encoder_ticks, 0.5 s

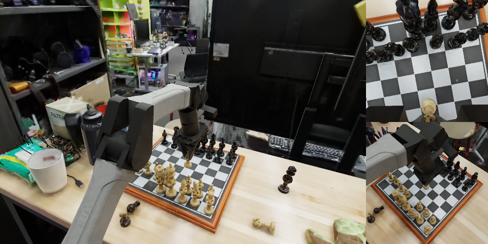R joints -5 135 128 -65 2 7, 490 -46 98, 31 -6 -95, -22 -98 -1, 18. Camera -73 -256 566, 81 33 -49, 39 -92 3
1989,3582,3508,1309,2074,2130,18

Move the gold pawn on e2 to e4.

1992,3618,3522,1309,2065,2102,12
